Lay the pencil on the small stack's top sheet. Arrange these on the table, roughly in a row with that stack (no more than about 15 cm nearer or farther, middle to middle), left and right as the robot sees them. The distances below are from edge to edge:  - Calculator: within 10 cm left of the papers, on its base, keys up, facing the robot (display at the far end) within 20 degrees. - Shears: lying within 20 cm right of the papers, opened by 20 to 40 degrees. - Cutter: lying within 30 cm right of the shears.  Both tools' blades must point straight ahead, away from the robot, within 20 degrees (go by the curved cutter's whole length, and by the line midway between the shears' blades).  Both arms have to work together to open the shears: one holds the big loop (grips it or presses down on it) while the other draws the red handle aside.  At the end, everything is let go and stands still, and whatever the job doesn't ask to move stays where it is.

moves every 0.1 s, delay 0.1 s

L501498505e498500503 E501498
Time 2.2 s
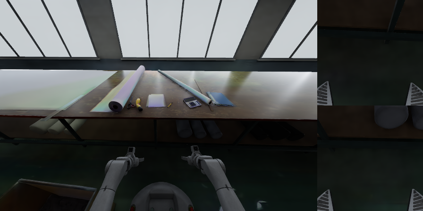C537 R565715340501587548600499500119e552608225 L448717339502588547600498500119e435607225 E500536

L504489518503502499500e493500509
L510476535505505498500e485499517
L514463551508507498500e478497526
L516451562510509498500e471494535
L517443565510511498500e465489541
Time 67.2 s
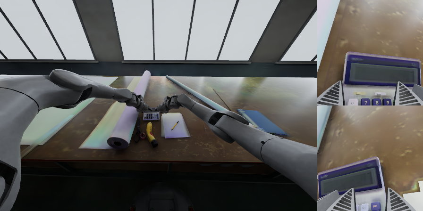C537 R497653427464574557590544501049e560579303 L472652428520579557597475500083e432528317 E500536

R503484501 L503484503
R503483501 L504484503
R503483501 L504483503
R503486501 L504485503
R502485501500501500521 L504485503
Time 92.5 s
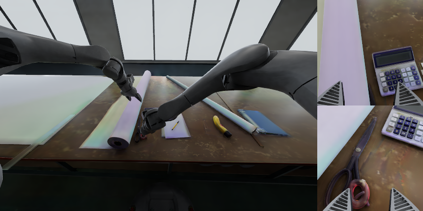C536 R477644356477585548590499545061e571528315 L454605404509587549598500482082e410495296 E500536

R497500498
R497499498
R497499498
R497500499
hold
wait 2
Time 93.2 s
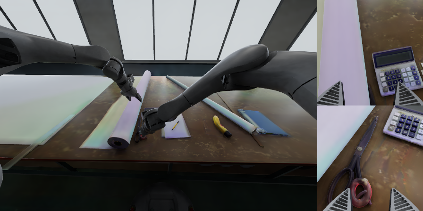C536 R476644356477585548590500544061e570529315 L454605404509587549598500482082e410495296 E500536

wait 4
R498504504499501500477
R495508507499501500477
R495510506500501500490
R497512502500500500494e489498501
R499513501500500500493e489495501
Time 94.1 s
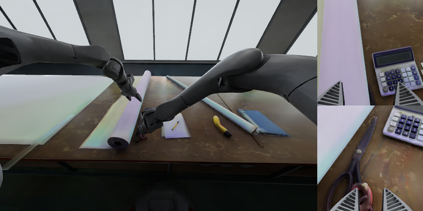C536 R475647358477585547591501543035e568531315 L454605404509587549598500482082e410495296 E500536

R500510503500500500495
R500509503
R502510502
R502511500
R502510501e493499500
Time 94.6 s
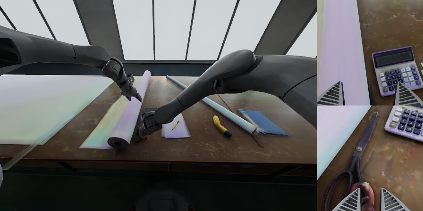C536 R474651359477585547591502542029e565531315 L454605404509587549598500482082e410495296 E500536

R502509501e492497500
R500505502
R501503502
R503505501
R503506501
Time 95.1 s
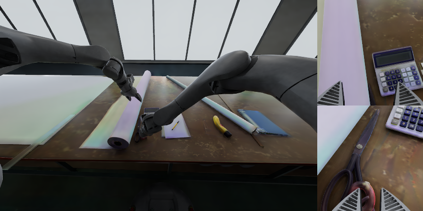C536 R473654359477585547591501542029e563531315 L454605404509587549598500482082e410495296 E500536

R503507501
R502506500
R502506500e495498500
R502505501e495497500
R502503502
